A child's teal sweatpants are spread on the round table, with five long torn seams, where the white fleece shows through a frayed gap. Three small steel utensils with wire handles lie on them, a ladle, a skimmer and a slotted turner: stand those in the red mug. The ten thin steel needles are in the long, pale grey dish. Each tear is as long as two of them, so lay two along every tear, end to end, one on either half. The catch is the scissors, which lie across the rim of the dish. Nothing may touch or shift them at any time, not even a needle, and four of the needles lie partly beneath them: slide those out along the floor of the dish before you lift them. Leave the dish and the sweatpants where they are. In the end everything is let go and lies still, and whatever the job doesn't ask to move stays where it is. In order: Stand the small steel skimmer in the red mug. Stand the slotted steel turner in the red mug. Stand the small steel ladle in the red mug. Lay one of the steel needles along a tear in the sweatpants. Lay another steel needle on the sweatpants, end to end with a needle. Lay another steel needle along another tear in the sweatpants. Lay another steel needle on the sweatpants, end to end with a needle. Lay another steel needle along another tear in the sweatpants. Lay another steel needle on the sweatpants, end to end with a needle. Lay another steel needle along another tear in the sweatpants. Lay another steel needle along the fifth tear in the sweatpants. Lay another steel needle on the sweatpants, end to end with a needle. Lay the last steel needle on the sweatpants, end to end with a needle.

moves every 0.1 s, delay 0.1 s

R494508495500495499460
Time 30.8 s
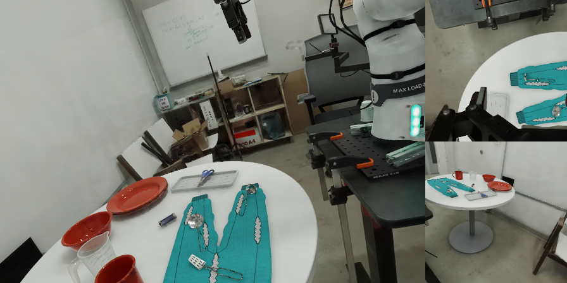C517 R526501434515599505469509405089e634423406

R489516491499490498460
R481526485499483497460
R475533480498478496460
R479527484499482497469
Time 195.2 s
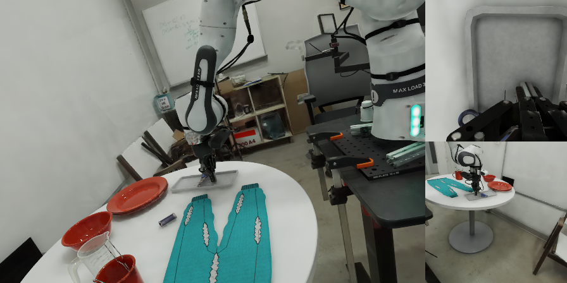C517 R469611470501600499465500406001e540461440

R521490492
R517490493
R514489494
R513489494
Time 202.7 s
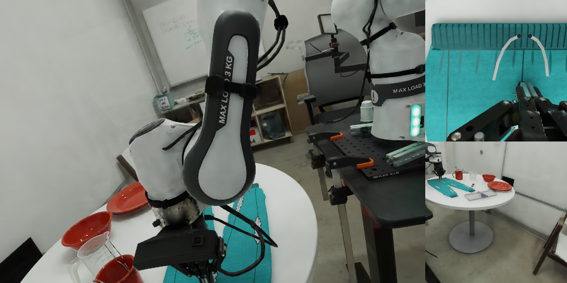C517 R466609351499600497401499514001e546462373

hold
R501500501500500499514
R501500501500500499512
R501489501500496499510
R501478502500493499500
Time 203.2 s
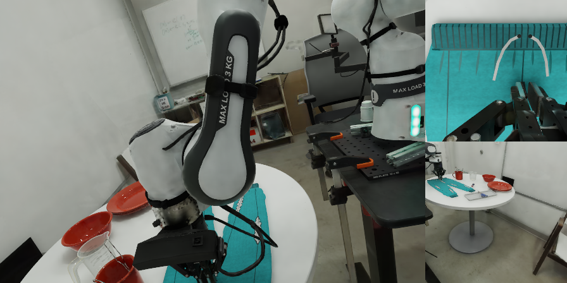C517 R466609351499600497401499514013e546461373

R501467519500487499500
R502459537501481499500
R505464552501480499500
R509474560501480498500
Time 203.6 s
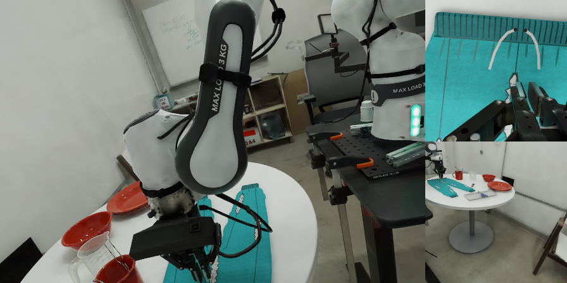C517 R464603354498600497400498504013e546458375

R512483560501481498500
R513489543500485498500
R512491538500485499500
R511491537500484500500
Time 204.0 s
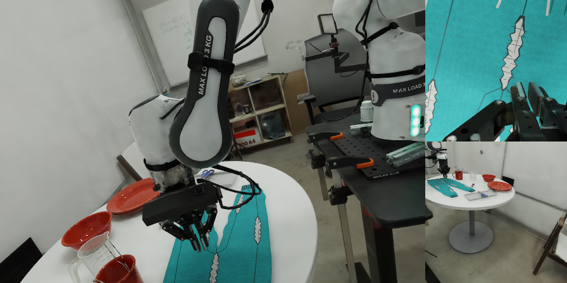C517 R464600371500600498400500490013e546453383

R509491542500482500500
R507490533500485501500
R506490536499485501500
R506490538499484501500
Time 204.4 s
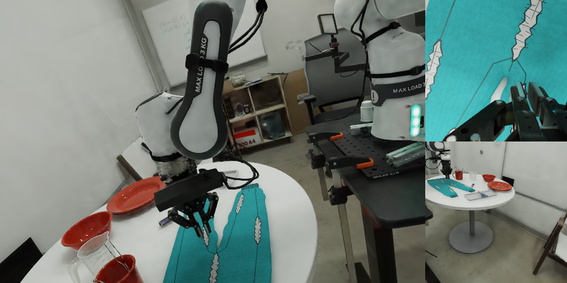C517 R465600382502600498402501478013e545451389

R507490544499482501500
R506490535500486502500
R506490536500485502500
R507490537500484502500
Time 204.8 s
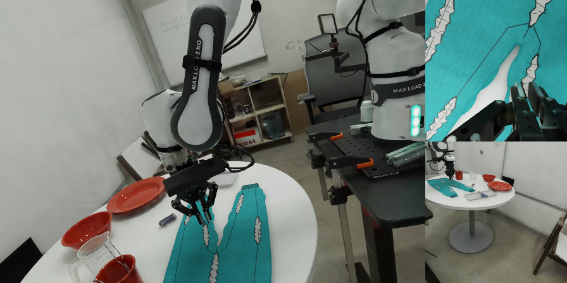C517 R466600394502600498405501467013e544450395

R507491541499482501500
R506491533499486501500
R505491536499485501500
R506490537500484502500
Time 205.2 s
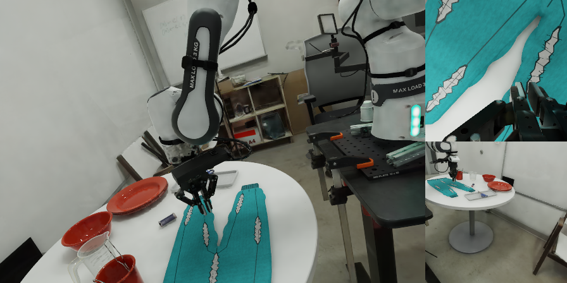C517 R466599405503600497410501457013e543449401

R506491542500482502500
R506491532500485502500
R506491534500485501500
R505491536500484501500
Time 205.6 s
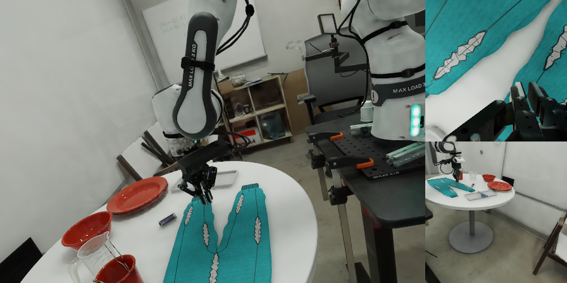C517 R467599416503600497416501446013e543449407

R505491542500482501500
R505491533500485501500
R504491535500485501500
R503490536500484501500
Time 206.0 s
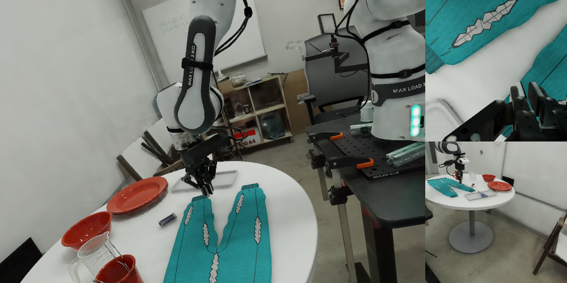C517 R468599428503600498422501437013e543449413

R502491541500482501500
R501491532500486501500
R501491535500485501500
R500492537500484501500
